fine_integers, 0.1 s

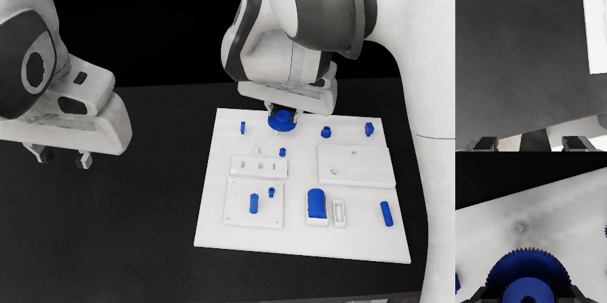R 606 -177 72, 0 2 -100, -43 -90 -2, 33. L 332 191 257, 0 0 -100, -26 -97 0, 43. Camera -121 3 710, 70 -6 -71, -8 -100 0
60633,-17700,7249,-30402,6883,39,3268,33230,19128,25709,-31123,4144,28,4255

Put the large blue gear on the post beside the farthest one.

60832,-17263,6962,-30605,7209,-43,0,33238,19134,25727,-31125,4149,55,4326
